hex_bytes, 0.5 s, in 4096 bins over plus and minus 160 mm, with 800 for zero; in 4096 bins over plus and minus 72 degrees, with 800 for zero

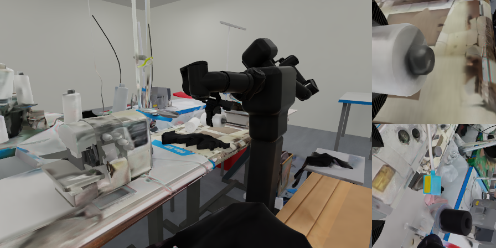R 581 115 1730, -79 60 11, 14 0 99, 94. L 177 327 1237, 21 84 50, -56 52 -65, 81. Camera 421, 0 26 96, 100 0 0

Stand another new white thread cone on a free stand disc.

8008008008008008000004B184548896676F4BA936
